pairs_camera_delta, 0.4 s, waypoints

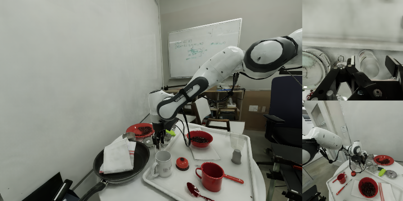R 57 277 749, 10 97 24, -51 26 -82, 57. Camera 527, -7 -97 -25

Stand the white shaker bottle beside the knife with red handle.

position x=-12 y=+21 z=+12 rotation rx=+0.7 ry=-0.9 rz=+1.1 grip=-4
